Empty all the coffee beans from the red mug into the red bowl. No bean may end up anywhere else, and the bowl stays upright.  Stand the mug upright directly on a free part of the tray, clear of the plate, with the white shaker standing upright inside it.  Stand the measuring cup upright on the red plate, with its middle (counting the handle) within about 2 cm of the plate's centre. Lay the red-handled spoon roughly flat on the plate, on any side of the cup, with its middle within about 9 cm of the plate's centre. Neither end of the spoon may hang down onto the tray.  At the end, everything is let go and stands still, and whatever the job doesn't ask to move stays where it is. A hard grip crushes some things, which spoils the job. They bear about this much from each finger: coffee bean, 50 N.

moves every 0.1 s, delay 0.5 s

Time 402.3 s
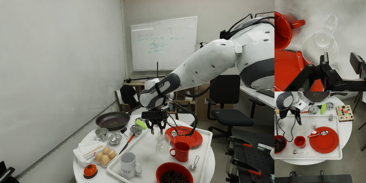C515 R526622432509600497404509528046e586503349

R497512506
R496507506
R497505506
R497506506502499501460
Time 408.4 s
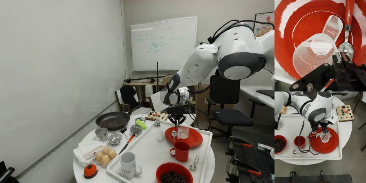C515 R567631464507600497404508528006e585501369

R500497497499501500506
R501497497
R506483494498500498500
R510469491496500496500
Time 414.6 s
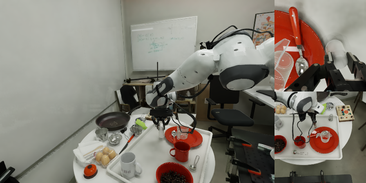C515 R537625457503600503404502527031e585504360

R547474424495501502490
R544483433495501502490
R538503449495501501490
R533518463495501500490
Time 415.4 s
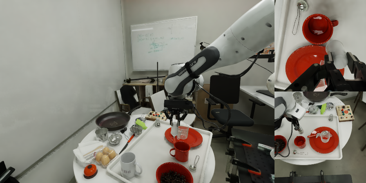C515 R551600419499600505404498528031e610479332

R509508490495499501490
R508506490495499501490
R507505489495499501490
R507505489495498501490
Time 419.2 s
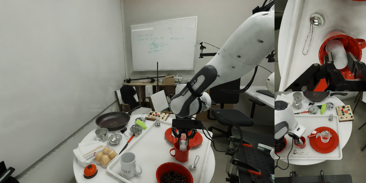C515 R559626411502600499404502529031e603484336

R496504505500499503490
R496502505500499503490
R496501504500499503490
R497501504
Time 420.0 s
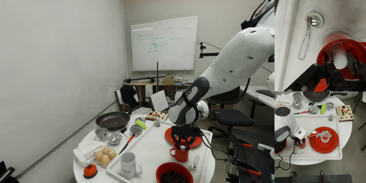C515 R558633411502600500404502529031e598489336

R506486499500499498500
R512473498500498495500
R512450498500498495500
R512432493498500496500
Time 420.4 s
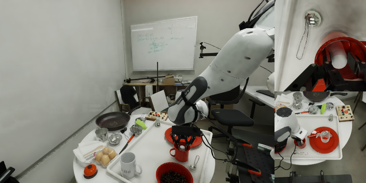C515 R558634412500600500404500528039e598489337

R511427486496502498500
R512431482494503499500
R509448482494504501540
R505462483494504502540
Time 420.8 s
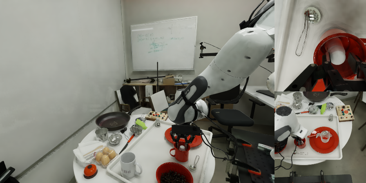C515 R558630415502600503403501526039e601487336

R507479485495504501540
R510490487495503499539
R512496488495503497529
R513498490496502497520
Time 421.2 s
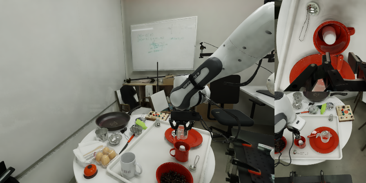C515 R556609416501600505403500525042e610478333

R512498490496502497510
R512497490496502497500
R510497491497502498500
R506498493497501499500
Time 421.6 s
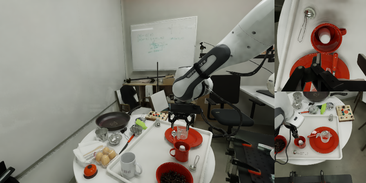C515 R555604415497600503404497526080e615474334

R503499496
hold
hold
hold
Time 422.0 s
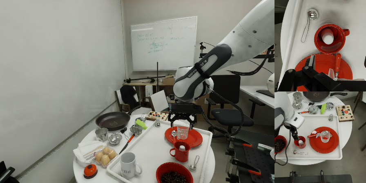C515 R557604413500600502404499528090e616473334

hold
hold
hold
hold
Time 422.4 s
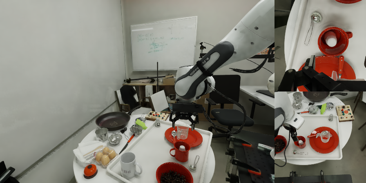C515 R558604412500600499404500528090e617471335

hold
hold
hold
hold
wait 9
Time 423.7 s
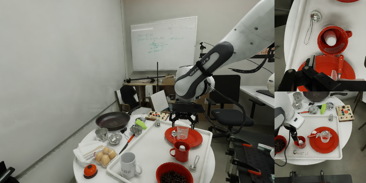C515 R558604412500600500404500528090e617472335

done
